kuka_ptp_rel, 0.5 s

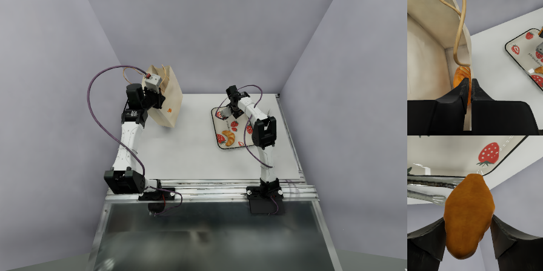R joints 19 133 121 -58 24 -107, 542 -225 130, 42 -28 -86, 81 55 21, 61. L joints 0 78 83 -25 23 10, 413 247 358, 87 -39 -31, -42 -91 -3, 3. Camera -172 46 972, 50 -1 -86, -1 -100 0

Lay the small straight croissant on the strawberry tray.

R: PTP_REL {A1 0.13, A2 -0.01, A3 0.11, A4 -0.07, A5 0.14, A6 0.33}
R: GRIP(21.1)
L: GRIP(0.0)
